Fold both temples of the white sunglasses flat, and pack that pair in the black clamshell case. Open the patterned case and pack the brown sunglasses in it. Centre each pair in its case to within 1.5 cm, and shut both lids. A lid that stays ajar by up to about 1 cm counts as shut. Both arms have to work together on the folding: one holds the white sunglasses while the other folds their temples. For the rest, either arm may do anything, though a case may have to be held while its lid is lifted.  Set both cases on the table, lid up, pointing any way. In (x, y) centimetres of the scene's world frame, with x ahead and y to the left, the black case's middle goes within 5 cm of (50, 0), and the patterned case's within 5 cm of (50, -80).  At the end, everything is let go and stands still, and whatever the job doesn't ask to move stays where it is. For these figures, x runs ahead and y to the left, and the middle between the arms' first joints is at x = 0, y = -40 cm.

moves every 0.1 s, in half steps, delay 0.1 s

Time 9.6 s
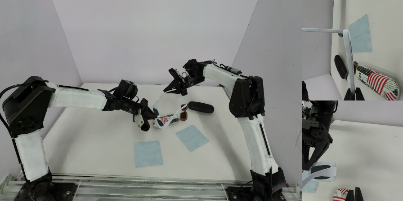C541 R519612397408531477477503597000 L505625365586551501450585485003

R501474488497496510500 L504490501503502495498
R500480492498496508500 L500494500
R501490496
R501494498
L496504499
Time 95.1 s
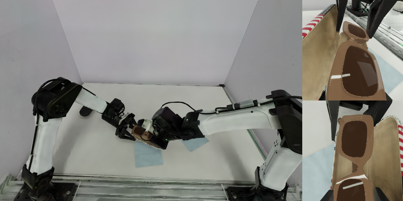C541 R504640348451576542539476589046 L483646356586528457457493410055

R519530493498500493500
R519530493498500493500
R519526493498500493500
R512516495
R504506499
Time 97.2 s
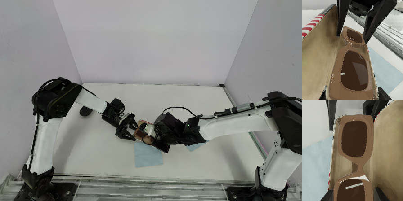C541 R506645348453576545539472588046 L483646357586528457457493410055

hold
hold
R501498498498500499514
R501498498498500499506
hold
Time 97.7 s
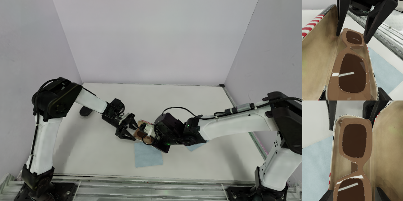C541 R507644348454575547540470586053 L482647357586528457458490410054

R498500493496496501500 L501496502505502497490
R496500493496496501500 L501496502
R495498495 L501496502
R497498497 L503496503
R505492489495498497500 L503496503
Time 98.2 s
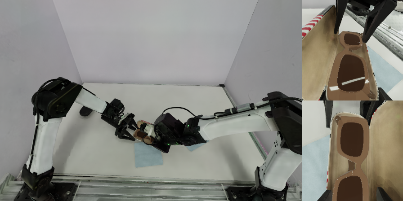C541 R507645348454576546540471587051 L482647357586528457458492410054

R513484481494500492500 L503496503
R517468476490504489500 L503496505
R515452473489506487500 L501498504
R512438476487510486500 L499502504
R497424479488512491500
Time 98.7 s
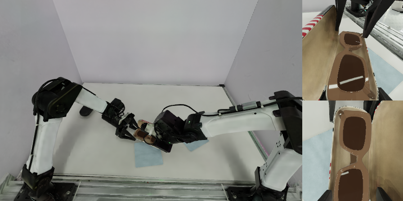C541 R510640345460581542538473588051 L483646356586527457456496410054

R486416482489512495500 L499504502495498503490
R483418485488512497500 L500504500495498503490
R493436511485508502500 L500504500495498503490
R501458533480504505500
R520484565478500506500
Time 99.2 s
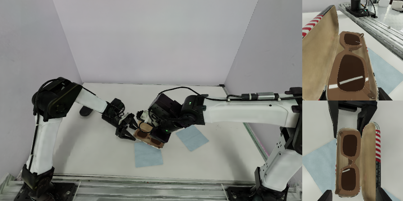C541 R506624345460583538542480588051 L483646356586527457456495410054

R531494593477498508500
R530498605478494511500
R522498603482492514500
R506514586486490515500
R494530569490490514500
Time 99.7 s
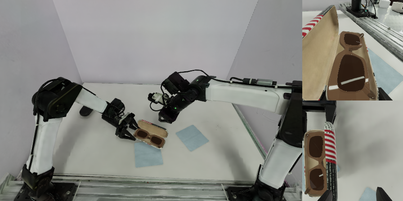C541 R517622367458585531549493587051 L483646356586527457457493410054

R484554545491490512500
R475566533493492512500
R467560508495494509500 L499504498
R467556483497496505500 L499504498
R463542459 L499504498
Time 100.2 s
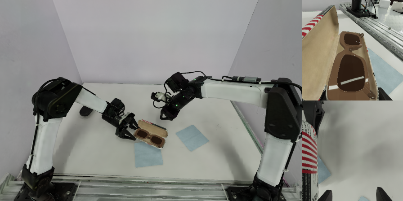C541 R518631372455586524548500588051 L483646357586527457457493410054

R455530444501500502500 L499504498
R449516437506502502500 L499504498
R451500442512504501500
R457492451516506502500
R462490457518508503500
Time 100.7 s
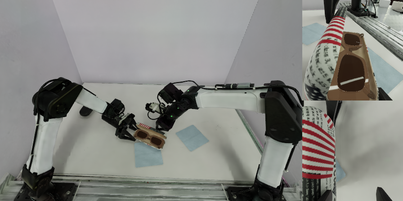C541 R511636360457587523544498590051 L483647356586527457457492410054

R462494463521508506500
R462498471523508508500
R468492479526508517500
R469480485531506525500
R482476481532504529500
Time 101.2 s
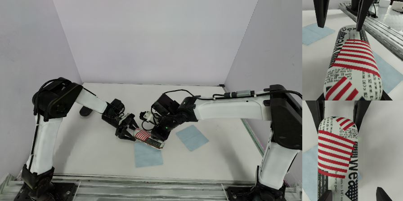C541 R507639351457585530544490589051 L483647356586527457457493410054

R490474475530502529500
R490476485523502523500
R484476500518504519500
R478476513512506516500
R482482512509506513500
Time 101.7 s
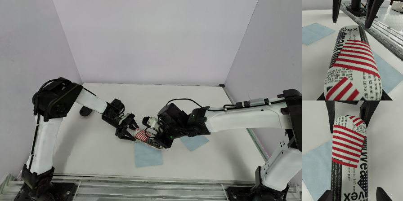C541 R507638347449578538543485589051 L483647356586527457457493410054

R488488507508504510500
R488490505506504508500
R491492504504504507500
R491492502503502505500
R494494498
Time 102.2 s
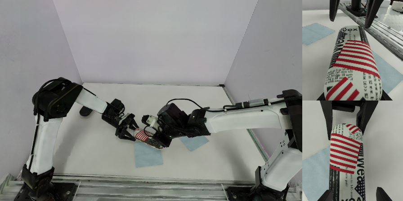C541 R506637348447575540545484588051 L483647356586527457457493410054

hold
hold
hold
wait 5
R492510498499498502530
R485520496501496504530
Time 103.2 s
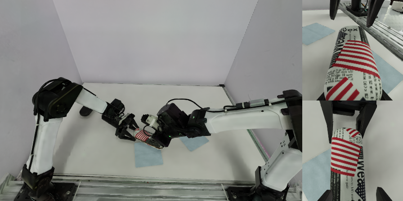C541 R505636348447574541546484588063 L483647356586527457457493410054

R482532497501494504519
R480540499501494504500
R481548503
R482556504
R487550503
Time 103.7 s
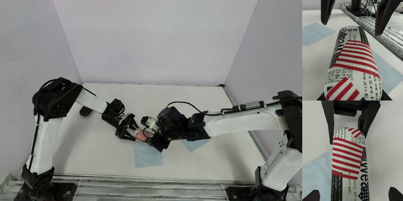C541 R504640348445572542545484588081 L483646356586527457457493410054

R491544504
R493536504499496498500
R495536503
R497540503497496495500
R499542502495496495500
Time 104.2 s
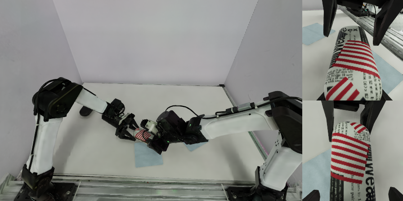C541 R504644348445572542546484588081 L483646356586527457457493410054

R499544502495496495500
R499538502495496495500
R499532502497496495500
R498528501497496495500
R498526501497496497500
